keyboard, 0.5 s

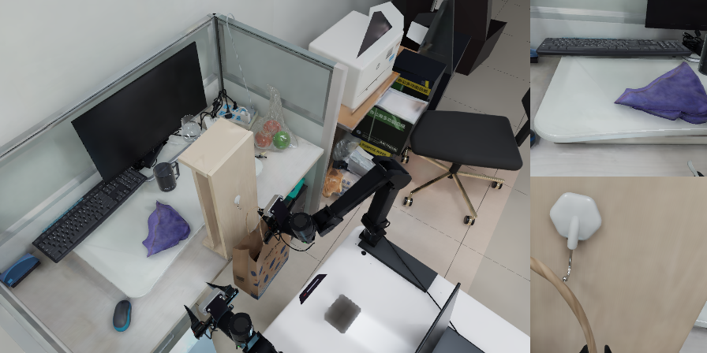R -1 1086 694, -81 20 56, 55 -10 83, 3. L -180 1134 427, -77 6 64, 64 -3 77, 88. Camera 1330, 1 79 61, 100 -1 0

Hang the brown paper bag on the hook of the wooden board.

R> a22 f26 w18 x3
